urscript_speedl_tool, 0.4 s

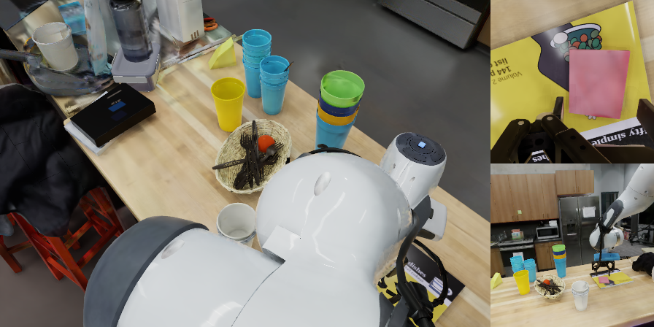R 239 773 377, 1 100 1, -36 -1 93, 75. Camera 813, -1 78 62, 100 1 0

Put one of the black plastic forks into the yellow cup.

speedl(in_tool([0.040, 0.123, -0.035, -0.25, -0.10, -0.49]), a=5)
rq_move(49)
